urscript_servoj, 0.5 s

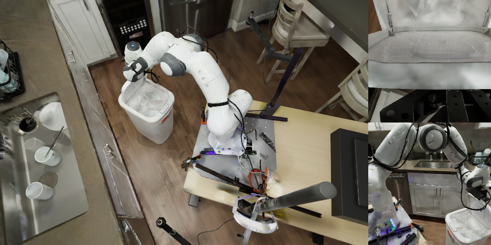R joints -27 45 3 -99 2 162 -7, 679 -292 -134, 29 -9 -95, 31 95 1, 0. Camera 71 500 1046, 12 -42 -90, -96 -28 0
servoj([-0.4637, 0.7875, 0.0597, -1.7265, 0.0287, 2.8329, -0.1196])
rq_move(254)

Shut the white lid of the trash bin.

servoj([-0.4779, 0.6944, 0.0581, -1.9818, 0.0155, 2.9250, -0.1435])
